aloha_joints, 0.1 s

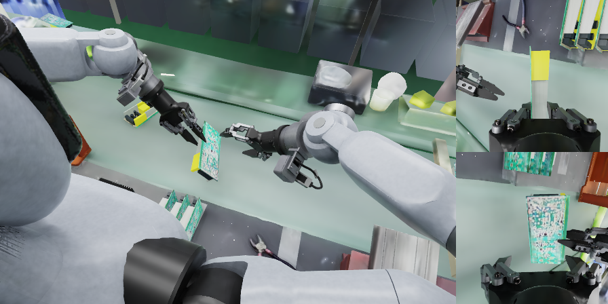R joints -101 -24 61 120 -25 31 -7, 415 -88 170, 25 74 -62, -17 66 73, 89. L joints 133 37 -102 -111 -13 -24 46, 403 1 159, 0 -63 -78, -23 76 -61, 26. Camera -60 -243 755, 59 21 -78, 34 -94 0
[2.327, 0.639, -1.785, -1.939, -0.227, -0.416, 0.795, 0.29, -1.767, -0.426, 1.062, 2.101, -0.433, 0.534, -0.122, 0.99]

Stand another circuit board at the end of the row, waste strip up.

[2.214, 0.600, -1.776, -1.999, -0.314, -0.466, 1.012, 0.00, -1.747, -0.516, 1.056, 2.094, -0.260, 0.503, -0.176, 0.56]
